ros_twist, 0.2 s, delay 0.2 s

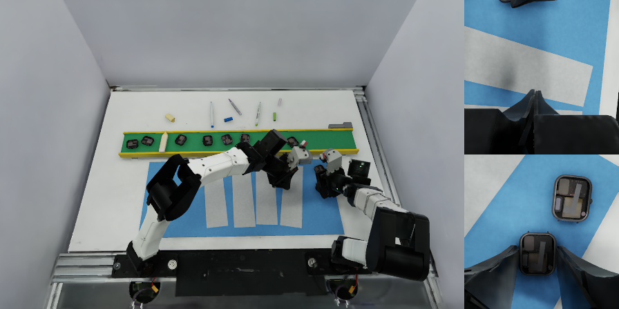R 271 -304 21, 63 31 -71, 45 -89 0, 36. L 238 -162 88, -12 -74 -66, -96 -9 28, 0. Camera -162 26 962, 52 0 -86, -1 -100 -1

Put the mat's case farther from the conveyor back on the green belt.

right_twist: {linear: {x: 0.105, y: -0.035, z: 0.163}, angular: {x: -0.01, y: -0.04, z: 0.00}}
right_gripper: {position: 0.030}
left_twist: {linear: {x: 0.000, y: 0.000, z: 0.000}, angular: {x: 0.00, y: 0.00, z: 0.00}}
left_gripper: {position: 0.000}
